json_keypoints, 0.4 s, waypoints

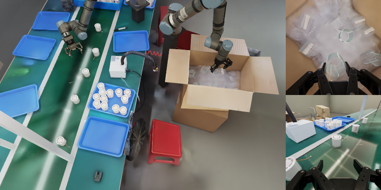R 746 -186 75, 17 86 -49, 98 -19 0, 87. L -42 703 59, 0 1 -100, 100 -2 0, 57. Camera 1072 1026 1466, -31 -35 -88, -74 67 0
{"right": {"points": [725.3, -288.4, 133.4, 693.0, -175.2, 74.9, 798.3, -195.9, 75.2]}, "left": {"points": [-42.0, 702.6, 179.2, -3.0, 702.7, 59.3, -80.4, 704.0, 59.1]}}

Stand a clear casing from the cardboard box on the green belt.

{"right": {"points": [725.4, -288.6, 133.4, 693.0, -175.4, 74.9, 798.3, -196.1, 75.0]}, "left": {"points": [-23.7, 683.6, 316.4, 15.1, 683.5, 196.5, -61.9, 684.7, 196.3]}}
